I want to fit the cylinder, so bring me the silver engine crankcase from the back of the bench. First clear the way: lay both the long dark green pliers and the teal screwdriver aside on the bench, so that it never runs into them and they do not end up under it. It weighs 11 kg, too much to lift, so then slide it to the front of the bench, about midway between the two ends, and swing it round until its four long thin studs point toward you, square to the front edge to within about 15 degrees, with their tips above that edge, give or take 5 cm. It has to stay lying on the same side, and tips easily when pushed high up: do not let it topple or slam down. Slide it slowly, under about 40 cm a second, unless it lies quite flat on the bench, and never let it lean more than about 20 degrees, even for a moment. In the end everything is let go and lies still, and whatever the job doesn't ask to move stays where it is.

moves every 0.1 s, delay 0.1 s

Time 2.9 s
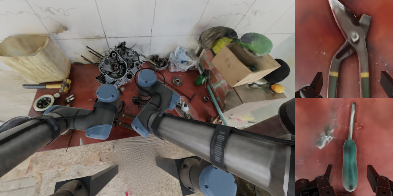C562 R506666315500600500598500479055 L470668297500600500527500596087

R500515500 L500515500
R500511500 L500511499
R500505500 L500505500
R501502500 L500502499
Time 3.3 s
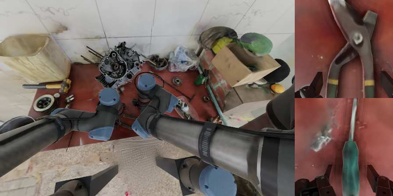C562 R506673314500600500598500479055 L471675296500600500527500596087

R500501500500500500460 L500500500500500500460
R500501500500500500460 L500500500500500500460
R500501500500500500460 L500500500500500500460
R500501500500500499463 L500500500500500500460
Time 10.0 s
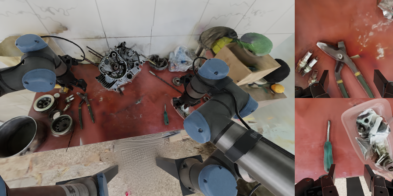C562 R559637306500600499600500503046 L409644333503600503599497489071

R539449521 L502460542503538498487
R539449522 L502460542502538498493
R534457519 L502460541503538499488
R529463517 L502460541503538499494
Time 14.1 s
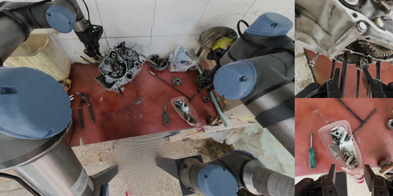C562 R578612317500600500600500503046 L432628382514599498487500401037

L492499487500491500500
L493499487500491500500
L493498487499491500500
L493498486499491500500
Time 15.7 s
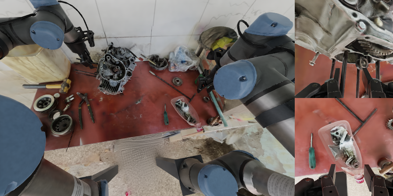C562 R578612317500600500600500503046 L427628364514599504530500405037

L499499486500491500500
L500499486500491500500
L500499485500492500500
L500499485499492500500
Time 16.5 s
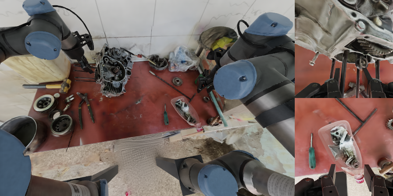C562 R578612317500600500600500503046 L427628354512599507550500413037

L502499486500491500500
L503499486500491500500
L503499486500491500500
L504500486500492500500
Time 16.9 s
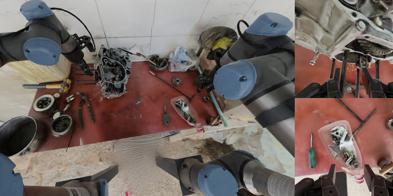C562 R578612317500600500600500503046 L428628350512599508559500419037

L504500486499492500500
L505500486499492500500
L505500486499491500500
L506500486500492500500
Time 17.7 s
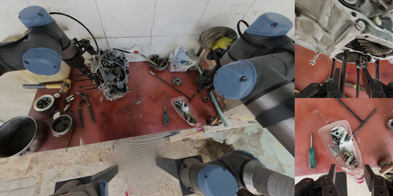C562 R578612317500600500600500503046 L430628343510599510572500430037

L502500497500498500500
L503500494500496500500
L506500491500494500500
L507500489499493500500
L508500488499492500500
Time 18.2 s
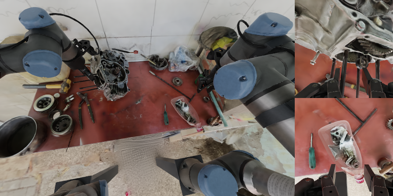C562 R578612317500600500600500503046 L431628341509599511575500434037

L508500488500492500500
L509500488500492500500
L509500488500492500500
L509500488499492500500
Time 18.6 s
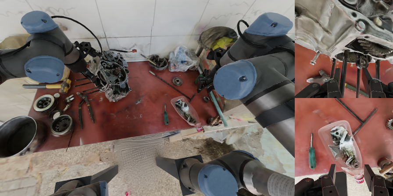C562 R578612317500600500600500503046 L434628337508599512582500442037

L509500488500492500500
L509500489500492500500
L510500489500492499500
L510500490499492499500
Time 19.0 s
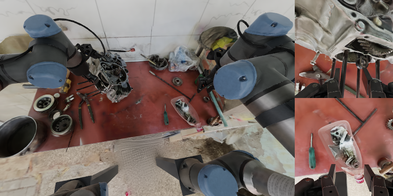C562 R578612317500600500600500503046 L436628334507599512587501450037

L511500489499492499500
L511500490500491500500
L511500490500491500500
L511500491500492500500
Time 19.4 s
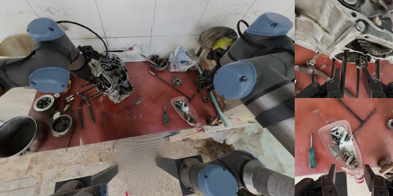C562 R578612317500600500600500503046 L440628330505599513592500461037

L512500490500492500500
L512500491500492500500
L512499491500492500500
L512499492500492500500
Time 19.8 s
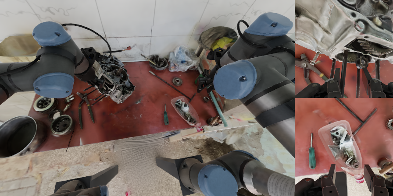C562 R578612317500600500600500503046 L443628327504599513596500471037

L512499492500492499500
L512500493500492499500
L512500493500492499500
L514500492500492500500
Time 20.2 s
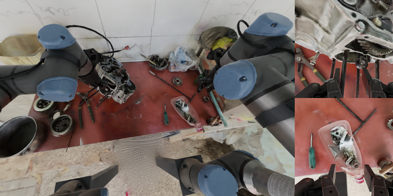C562 R578612317500600500600500503046 L446627325503599514598500480037

L514500493499492500500
L514500493499492500500
L513500494500492500500
L513500495500492500500
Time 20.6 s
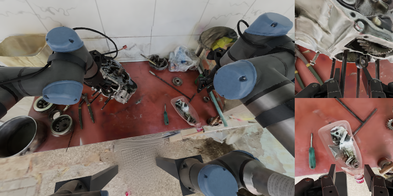C562 R578612317500600500600500503046 L451627323501599513600500491037

L513500495500492500500
L514500495500492499500
L514500496500492499500
L514499496500492499500
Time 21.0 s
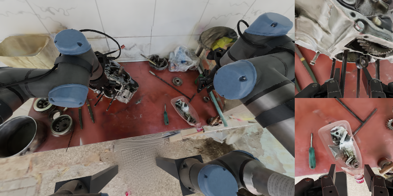C562 R578612317500600500600500503046 L456628321500599514600500502037

L514499496500492500500
L514499497500492500500
L514500498500492500500
L514500498500492500500
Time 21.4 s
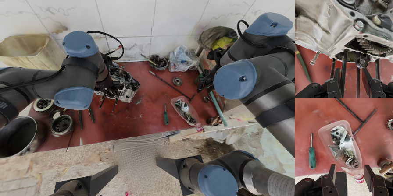C562 R578612317500600500600500503046 L460628320498599514599500512037

L514500498500492500500
L510499499500495499500
L505499500
hold
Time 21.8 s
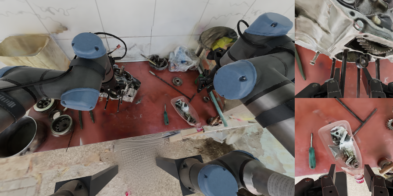C562 R578612317500600500600500503046 L464628319497599513598500520037

hold
hold
L504499500500498500500
L506499499500496500500
L511499498500494500500
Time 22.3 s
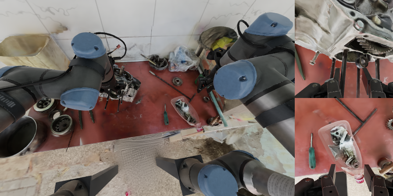C562 R578612317500600500600500503046 L464628319497599513598500522037

L512499498500494500500
L515499498500493500500
L514499498500492500500
L515499499500492499500
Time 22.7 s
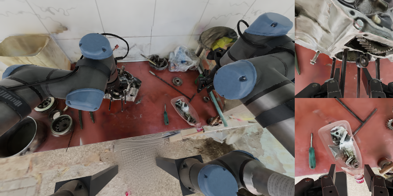C562 R578612317500600500600500503046 L468627318495599513595501530037

L514499499500492499500
L515499499500492499500
L514499499500492500500
L515499500500492500500
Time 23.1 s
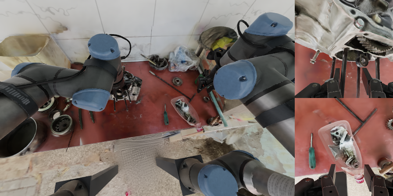C562 R578612317500600500600500503046 L472627318495599512592500539037

L500500500500500500500
L500500500
L484501500500505500500
L493500500
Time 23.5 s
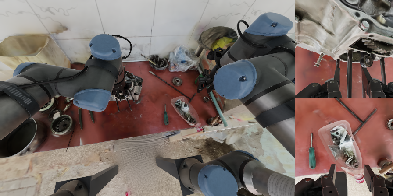C562 R578612317500600500600500503046 L473628317495599512592500540036

L495499500
hold
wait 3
L503500502500498500500
L507500503500496500500
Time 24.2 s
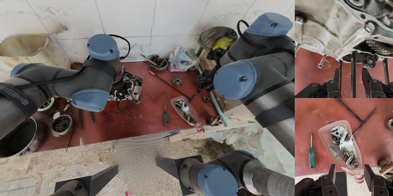C562 R578612317500600500600500503046 L471628317494599512592500540036

L509501504500495500500
L509501503500496500500
L507501503500496500500
L507500502500497500500
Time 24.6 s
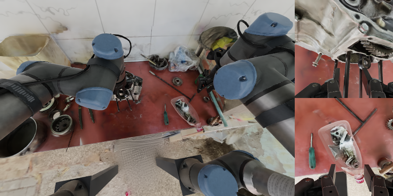C562 R578612317500600500600500503046 L474628318494599512589500545036

L507500501500496500500
L508501501500495500500
L512501502500494500500
L513501503500493500500
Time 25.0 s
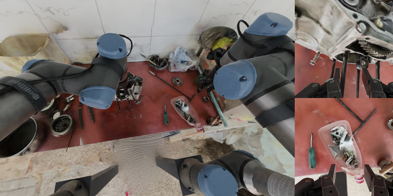C562 R578612317500600500600500503046 L476628319493599512587500550037

L514500503500493500500
L513500503500492499500
L513500503500493499500
L513500504500493499500
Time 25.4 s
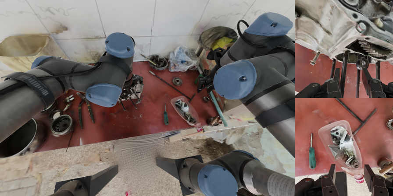C562 R578612317500600500600500503046 L480628320492599511581501558037

L513500504500493500500
L513500504500493500500
L513500505501493500500
L513500505501493499500
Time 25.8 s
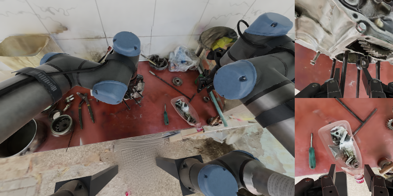C562 R578612317500600500600500503046 L483628321491599510577501564037

L513500506501492499500
L500500500500500500500
L500500500
L487500493499505501500
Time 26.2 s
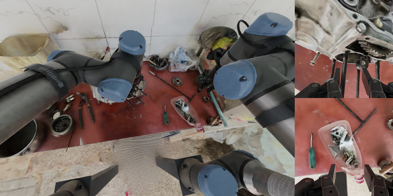C562 R578612317500600500600500503046 L486628322490599510573500569036

L493500497
L496500498
hold
hold
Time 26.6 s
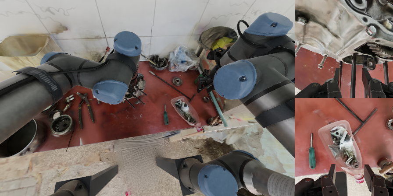C562 R578612317500600500600500503046 L483628320490599510574501567036

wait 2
L503501502
L505501504501499499500
L507502506
L508502506
L507502504500499500500
L506502503500498500500
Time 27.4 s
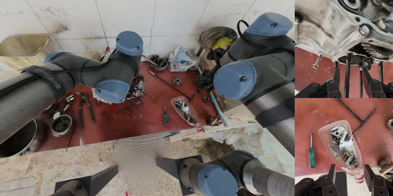C562 R578612317500600500600500503046 L485628322491599510573500568036

L505502503500497500500
L506501503500496500500
L508501504500495500500
L510500504500494499500
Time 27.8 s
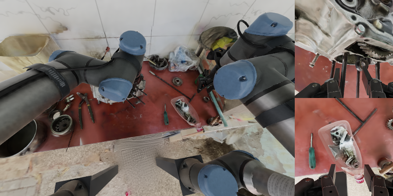C562 R578612317500600500600500503046 L487628323490599510570500571037

L511501505500494499500
L510500504500494500500
L511501505500494500500
L510501505500494500500
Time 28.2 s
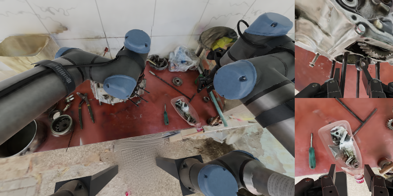C562 R578612317500600500600500503046 L489628324490599509565500576037

L511501506500494499500
L510500506500495499500
L510500506500494500500
L500500500500500500500
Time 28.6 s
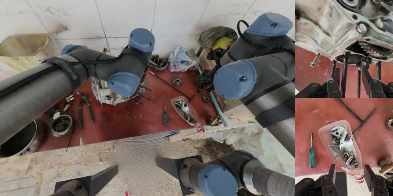C562 R578612317500600500600500503046 L492628326489599508560500580037

L500500500
L490501493500504500500
L494501496
L497500498
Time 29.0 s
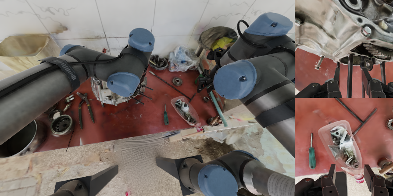C562 R578612317500600500600500503046 L491628325489599508560500580036

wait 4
L502501501
L503501502500499500500
L505501503
L506501503500498500500
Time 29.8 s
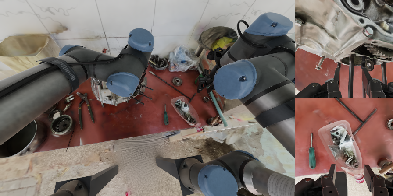C562 R578612317500600500600500503046 L491628325489599508560500580036

L506501503
L506501503
L505500503500499500500
L506500503500498500500
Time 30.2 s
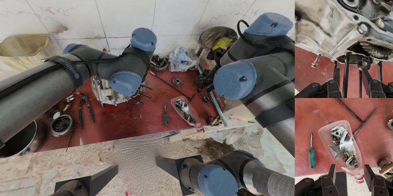C562 R578612317500600500600500503046 L493628326488599508559500581036

L505500503500496500500
L506501503500496500500
L507501504500496499500
L507500504500496499500
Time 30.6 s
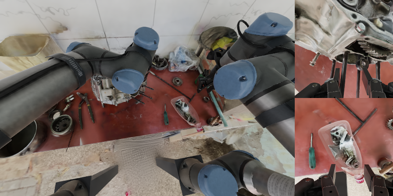C562 R578612317500600500600500503046 L494628327488599508555500584037

L507500505500496499500
L507500505500496500500
L507500505500497500500
L506500505500496500500
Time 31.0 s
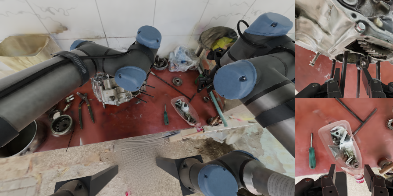C562 R578612317500600500600500503046 L496628328488599507551501586037

L506500505500496499500
L506500505501496499500
L506500505501496500500
L506500506501496500500
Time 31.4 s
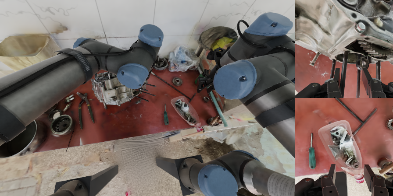C562 R578612317500600500600500503046 L497628329488599506547501588037

L507500506500496500500
L506500505500496499500
L506500505500496499500
L506500505500496499500
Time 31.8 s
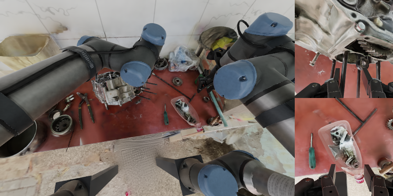C562 R578612317500600500600500503046 L499628331487599505542501591037

L506500506500497500500
L506499506501496500500
L506499506501496500500
L505500506501496500500
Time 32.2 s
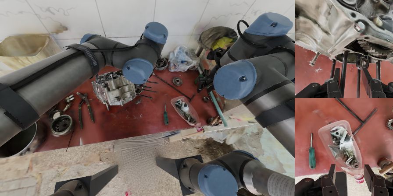C562 R578612317500600500600500503046 L501628333487599505537501593037

L504500504
L502500502
L502500501
L502500501
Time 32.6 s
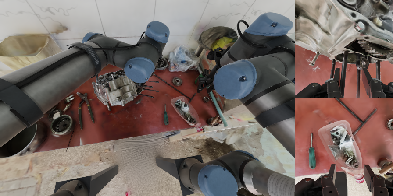C562 R578612317500600500600500503046 L502628334486599505535500594037

L502500501
L502500501
L502500501
L501500501
L502500501
L502500501
L502500501
L501500501
L501500501
L500500499500503499500
L499500496500507499500
L497500493500509499500
L496499492500509500500
L496499492500509500500
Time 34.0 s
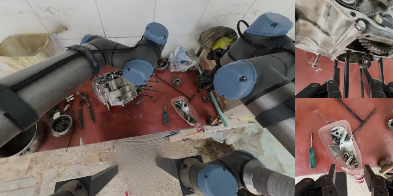C562 R578612317500600500600500503046 L501628332487599505541500591037

L496499493500510500500
L496499493500510500500
L496499493500509500500
L497500493500507500500
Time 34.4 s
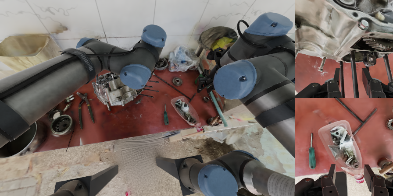C562 R578612317500600500600500503046 L500628329488599507553501585037

L497500494500506500500
L499500495500504500500
L499499494500504500500
L499499492500503500500
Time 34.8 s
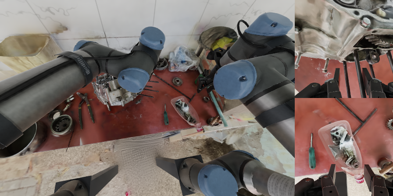C562 R578612317500600500600500503046 L499628328489599508559500581037

L500499490500504500500
L500499489500504500500
L500500489500505500500
L500500489500505500500
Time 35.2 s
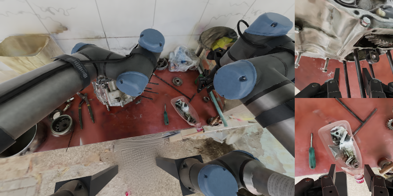C562 R578612317500600500600500503046 L499628325489599509562500578037

L500500489500504500500
L500500489499504500500
L500500489499504500500
L500500489499505500500
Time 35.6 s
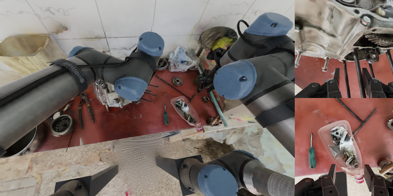C562 R578612317500600500600500503046 L498628322489599509566500575037

L500500489500505500500
L499500489500505500500
L499500489500504500500
L499500489499504500500
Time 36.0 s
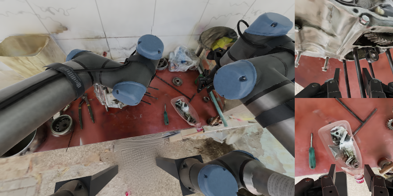C562 R578612317500600500600500503046 L498628319490599510570500571037

L499500489499504500500
L499500490500505500500
L498500489500504500500
L498500490500504500500
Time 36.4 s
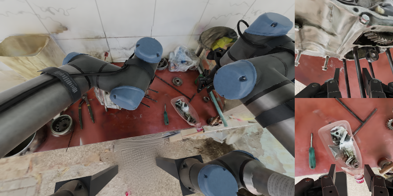C562 R578612317500600500600500503046 L498627316491599510574500567037

L498500489499504500500
L498500489499505500500
L498501489499505500500
L498501489500504500500
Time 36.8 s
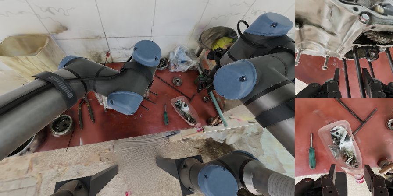C562 R578612317500600500600500503046 L497627313491599511577500564037

L498500490500504500500
L498500489500504500500
L497500490499505500500
L497501490500504500500
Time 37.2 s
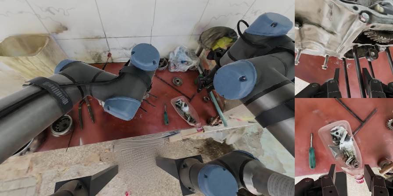C562 R578612317500600500600500503046 L496627310492599511580500560037

L497501490499504500500
L497501490500504500500
L496500490499505501500
L496500490500505500500
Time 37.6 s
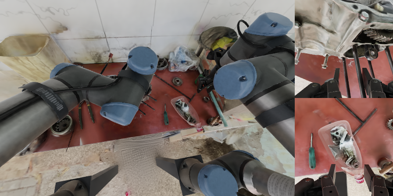C562 R578612317500600500600500503046 L495627307493599512583500555037

L496500490499504500500
L496500490500504500500
L496500491500504501500
L497501493
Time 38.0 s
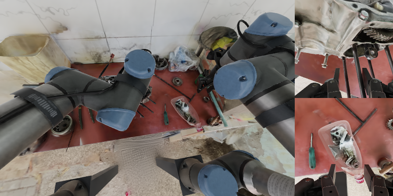C562 R578612317500600500600500503046 L494627304493599512586500551037

L498501496
L499501498
L499501498
L500501498
L500501498
L499501498
L499501498
L499501498
L500501498
L500501498
L500501498
L499501498
L498501496499501500500
L497501493499502500500
L496501491499504500500
